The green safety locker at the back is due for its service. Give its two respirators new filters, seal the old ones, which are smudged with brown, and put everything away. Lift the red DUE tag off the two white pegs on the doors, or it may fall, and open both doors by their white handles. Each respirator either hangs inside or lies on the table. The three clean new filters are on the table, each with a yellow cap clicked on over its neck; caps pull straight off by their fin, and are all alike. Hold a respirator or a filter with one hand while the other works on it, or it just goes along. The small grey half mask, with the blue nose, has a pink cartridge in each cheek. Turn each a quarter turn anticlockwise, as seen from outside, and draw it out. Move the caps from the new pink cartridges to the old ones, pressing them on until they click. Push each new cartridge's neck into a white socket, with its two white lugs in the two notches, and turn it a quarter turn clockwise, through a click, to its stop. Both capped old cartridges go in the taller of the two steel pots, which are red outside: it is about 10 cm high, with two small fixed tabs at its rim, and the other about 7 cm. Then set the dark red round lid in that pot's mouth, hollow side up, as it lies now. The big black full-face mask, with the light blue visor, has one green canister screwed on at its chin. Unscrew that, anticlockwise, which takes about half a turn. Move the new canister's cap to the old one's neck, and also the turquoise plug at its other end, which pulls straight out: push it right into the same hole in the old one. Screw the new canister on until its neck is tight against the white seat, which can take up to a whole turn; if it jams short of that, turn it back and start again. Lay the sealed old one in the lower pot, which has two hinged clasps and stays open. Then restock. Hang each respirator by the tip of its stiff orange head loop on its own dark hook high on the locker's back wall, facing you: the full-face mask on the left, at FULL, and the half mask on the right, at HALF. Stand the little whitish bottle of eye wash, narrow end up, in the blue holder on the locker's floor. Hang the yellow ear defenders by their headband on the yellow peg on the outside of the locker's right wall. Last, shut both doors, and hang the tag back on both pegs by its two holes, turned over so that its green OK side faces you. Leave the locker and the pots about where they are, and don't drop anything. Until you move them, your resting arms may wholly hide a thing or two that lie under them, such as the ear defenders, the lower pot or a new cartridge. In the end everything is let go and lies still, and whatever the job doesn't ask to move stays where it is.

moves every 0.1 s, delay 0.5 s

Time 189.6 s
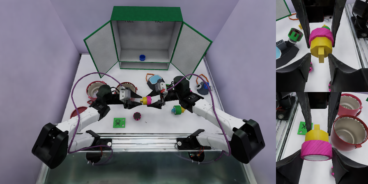C561 R513665327402521495493491599052 L509662328600503504503512401036

hold
hold
hold
L500500501500500500464
L500500501500500500464
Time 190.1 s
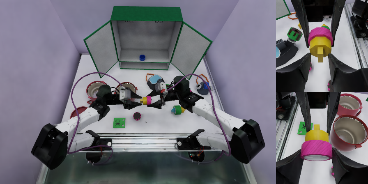C561 R513665327402521495493491599052 L509662328600504504503511401036

L500500501500500500477
L500500500500500500491
L500500500500500500491
L500500500500500500491
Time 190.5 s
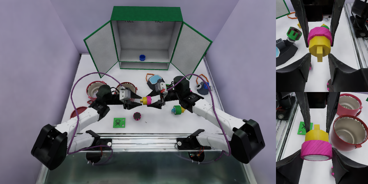C561 R513665327402521495493491599052 L509662327600504503503510401029

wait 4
R501500500 L498500501
R502500500 L496500501
R505501500 L492500500
R507501500 L490500499
R506501499 L489500499
R508503500 L487502500
R508505499 L489503498
R508506498 L490505496
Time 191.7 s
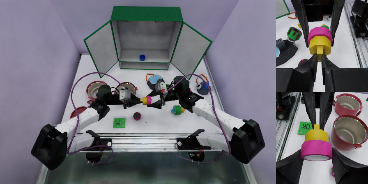C561 R513665327402521495493491599052 L509662327600504503503510401009

R508506497 L491505495
R507506497 L491506495
R506506496 L494507495
R504506496 L496508494
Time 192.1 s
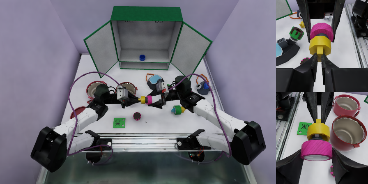C561 R514664328402520496494489599052 L506661328600504505504511401009

R503506496 L497508495
R503506496 L497508495
R503506497 L497508495
R502506497 L497508496
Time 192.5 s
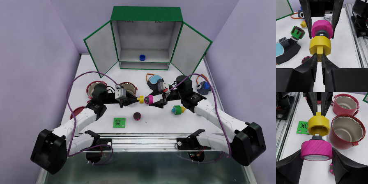C561 R516664328402520496494489599052 L504660329600503505504512401009

R502505498 L498508496
R501505498 L499506497
R501505498 L499503499
R500505499
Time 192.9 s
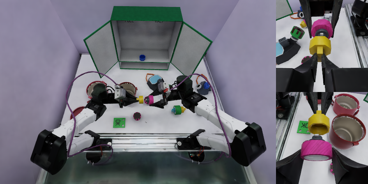C561 R516664328402521496494489599052 L504660328600503504504511401009

R500505499
R500505499
R500504499
R500502500
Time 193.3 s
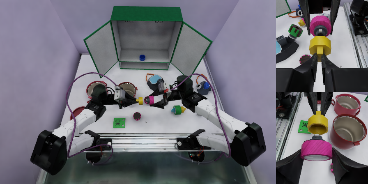C561 R516664327402520494492489599052 L503662327600504503503510401009

hold
hold
hold
R501503499502498497490
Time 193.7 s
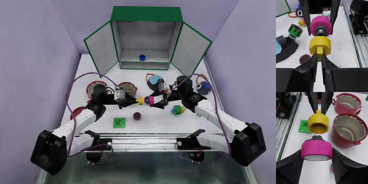C561 R517665327402521494492490599052 L503662327600504503503510401009

R502506498504496493490
R505512496509492486490
R508514496514489481490
R512517497520486476490
R515524493521483472490
R519530490522482468490
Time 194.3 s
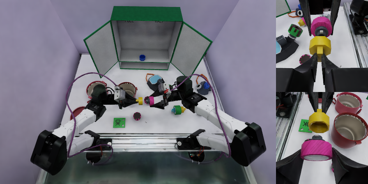C561 R517666327403522494491490599052 L503662327600504503503510401009

R521531489522481467490
R524530490523481466490
R524528493524481466490
R525526496524481466490
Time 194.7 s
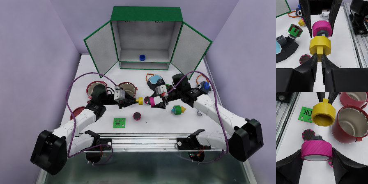C561 R519670327408538488480481596052 L503662327600504503503510401009

R525525498524482466490
R525523500525482467490
R525522502525482467490
R525521504525483467490
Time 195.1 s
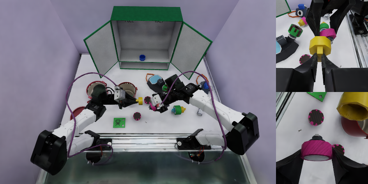C561 R522679323426565483456473586052 L503662327600504503503510401009

R526522504525483466490
R528523504524485467490
R529523503523485468490
R528519504521487470490
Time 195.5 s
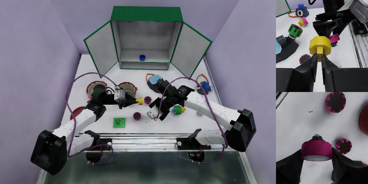C561 R527688320451586486433473569052 L503662327600504503503510401009

R525515506520488473490
R521514506517491477490
R519514506515492481490
R515517507512495486490
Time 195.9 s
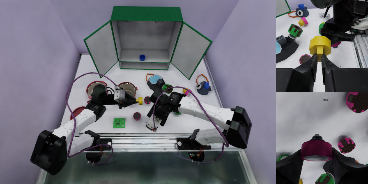C561 R531695318478598499416481550052 L503662327600504503503510401009

R510519508509496490490
R507518508507498494490
R504517508506498496490
R503512507506498497490
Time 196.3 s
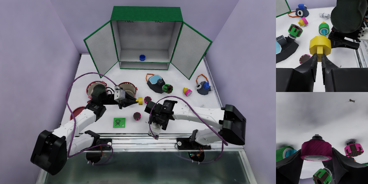C561 R536701317499599512407495538052 L503662327600504503503510401009

R502509506505498497490
R503506506505499497490
R504505505504499496490
R504505503503499496490
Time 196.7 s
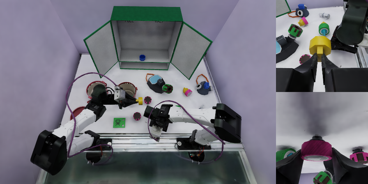C561 R539708318506598516406500535052 L503662327600504503503510401009

R505505502503499496490
R505505502502499496490
R505505502502499496490
R505505501502499496490
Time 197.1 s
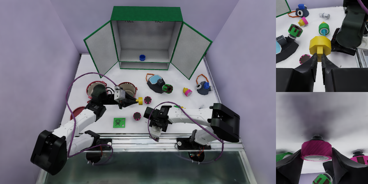C561 R539711318506598518406499535052 L503662327600504503503510401009

R505505501502499496490
R505505501502499496490
R505505501502499496490
R505505501502499496530
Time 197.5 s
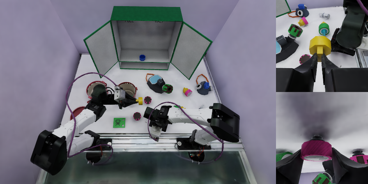C561 R539711319506598519406499535052 L503662327600504503503510401009

R505505501502499496530
R505505501502499496528
R504500501502499497500
R503496502502499498500
R502496502
R502497501
R501492499 L494500504500496500491
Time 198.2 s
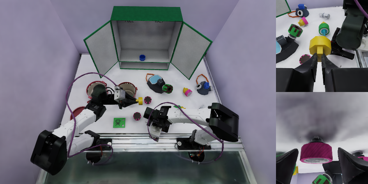C561 R539712319506598519406499535079 L503662327600504503503510401009

R499487497 L487500508500494500491
R497476494499499501500 L472500516500487500491
R494465493499500503500 L460502521500483500491
R488456494499504505500 L450504526499479500491
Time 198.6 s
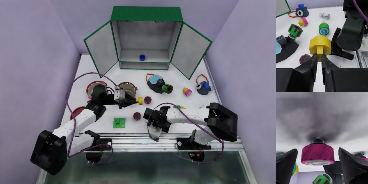C561 R539713319508597521406500534081 L503662327600504503503510401009

R486455493498507506500 L445505528499478501491
R481463493496515506500 L444506528498479500491
R477472493494522506500 L444506527497479500491
R470481495492530506500 L445506526497479500491
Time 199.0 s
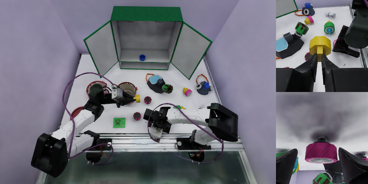C561 R540711318510597521405503533081 L497661332599504512512512401009

R464489496490536507500 L446505527498479500491
R461493496489539508500 L447504527498480500491
R460492495489541509500 L447503529499480499491
R460491495490542510500 L456498526501483500491
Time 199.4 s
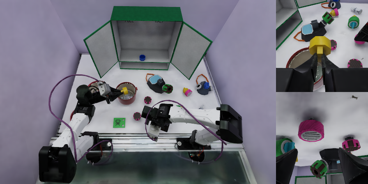C561 R534698318505597522407496537081 L478661343592503539539513409009

R460491496490543510500 L464491524504486501491
R461492495489543510500 L478487517505491501491
R461492496489542509500 L486486513505494501491
R467498496489538507500 L493488508504496501491
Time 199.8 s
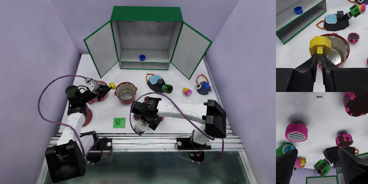C561 R524694319505598517419494558081 L462663352581505559558510420009

R473503497490534505500 L496489506504498501491
R484513496491525502500 L497490506504498501491
R491518496492518500500 L497490505504499501491
R495517497493512500500 L497490505504499501491
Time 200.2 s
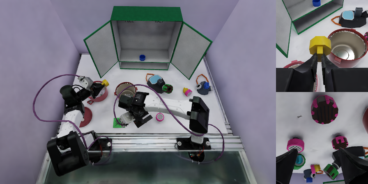C561 R508692320500599510448491585081 L449665359570506571571508430009

R495514498494509501500 L498491504503499501491
R495508500495507502500 L499494503
R495505501496506503500 L499497502
R495503501497505503500
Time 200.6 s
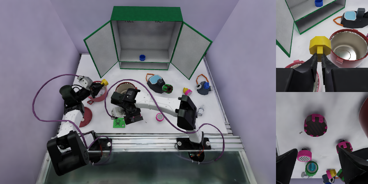C561 R500694319499600505472495596081 L448665359569506572572508431009

R495502501497505503500
R496502501497505503500
R496502501497505503500
R496502501497504503500
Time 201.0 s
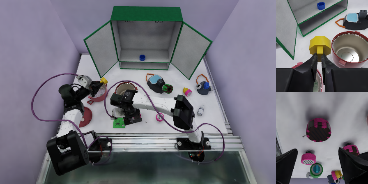C561 R500698318502600503477498597081 L447662360568504573573511432009

R496502501498503502500
R496501500
R497500499
R497498500
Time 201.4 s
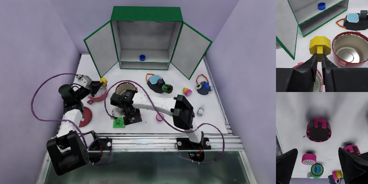C561 R500698318502600502478498598081 L447662361568504573573511432009

R498497501
R498496501
R499497500
R499498500
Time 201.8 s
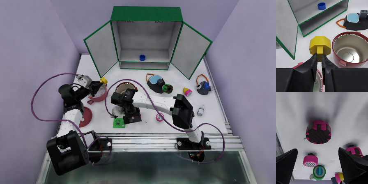C561 R500699319501600500482501598081 L447662361568504573573511432009

hold
hold
R501502501
R502506501
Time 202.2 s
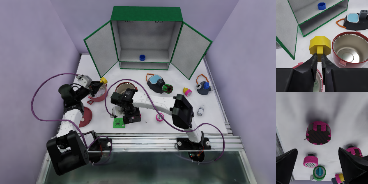C561 R499699319500600499482501598081 L447662361568504573573511432009

R503514502500501500500
R505521501
R507520500
R507520500499502498500
R505517501
R506519501
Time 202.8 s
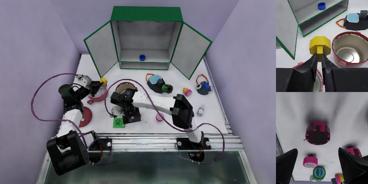C561 R498699319499600500482500598081 L447662361568504573573511432009

R508520500499502498500
R507519500
R506519499
R506519499
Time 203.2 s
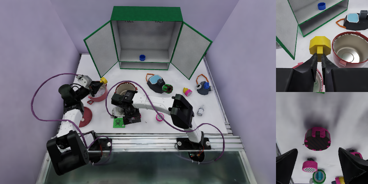C561 R498703319498600500482500598081 L447662361568504573573511432009

R507518499499501497500
R508518498498501496500
R508515498498501496500
R509513498498501496500
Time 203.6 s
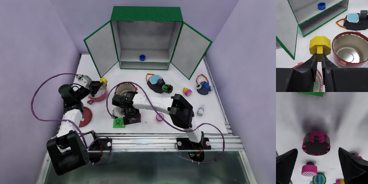C561 R498706319498600500483499599081 L447662361568504573573511432009

R509511498499501497500
R509510498499501497500
R509510498499501497500
R508507498499501497500
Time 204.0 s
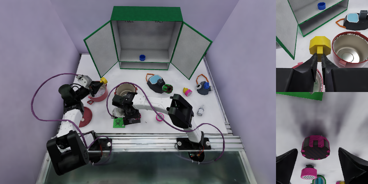C561 R498708320497600501483499599081 L447662361568504573573511432009

R504504500
R502503500
R501502500
R501502500
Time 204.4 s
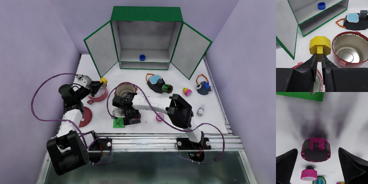C561 R499710319498600500483499599081 L447662361568504573573511432009

hold
hold
hold
hold
R501500500500500500460
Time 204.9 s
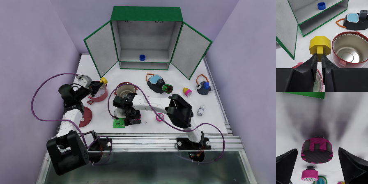C561 R500711319500600500484500599081 L447662361568504573573511432009

R501500500500500500460
R501500500500500500460
R500499500500499500460
R500499500500499500460
R500499500500499500460
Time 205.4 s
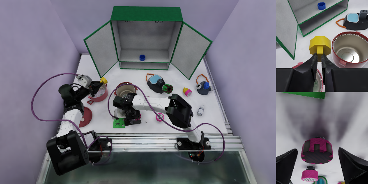C561 R500711319500600500484501599075 L447662361568504573573511432009

hold
hold
hold
hold
